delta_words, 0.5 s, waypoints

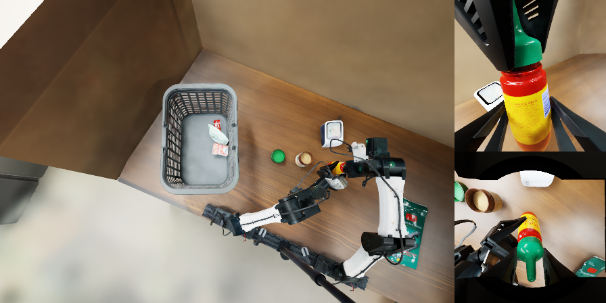R 516 1015 118, 0 100 8, 99 -1 13, 41. L 512 1091 130, 77 -4 64, 63 25 -74, 59. Camera 1199, 0 98 19, 100 0 0

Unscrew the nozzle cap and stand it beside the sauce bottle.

R left 2 up 24 near 5 tipaway 2 ccw 6 tipright 1 close 41 L right 2 up 1 near 2 tipaway 0 close 41
